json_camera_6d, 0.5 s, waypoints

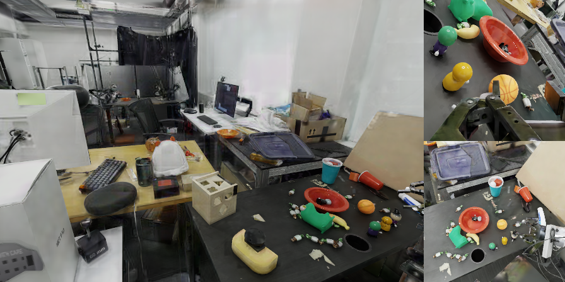R 751 229 805, -85 16 50, 13 -85 51, 53. Camera 603, 1 -94 -35
{"arm": {"position": [0.751, 0.229, 0.805], "rotation": [-0.504, -0.504, -0.702, 0.135, -0.848, 0.512], "gripper": 0.053}}

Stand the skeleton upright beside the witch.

{"arm": {"position": [0.696, 0.187, 0.814], "rotation": [-0.458, 0.271, -0.847, -0.498, -0.867, -0.009], "gripper": 0.054}}
